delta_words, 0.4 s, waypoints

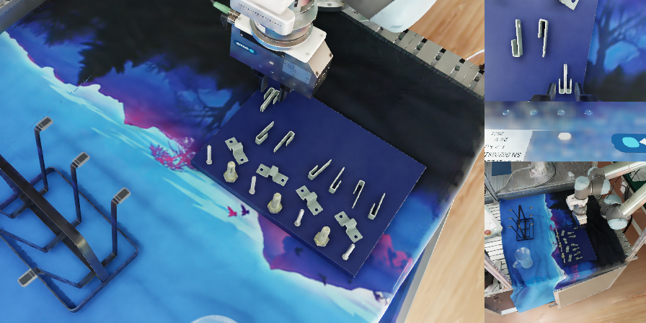R 88 686 523, -1 100 0, -85 -1 53, 29. Camera 725, 5 87 49, 100 -5 0

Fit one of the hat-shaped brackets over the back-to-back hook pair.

R left 47 up 13 near 82 cw 25 close 10
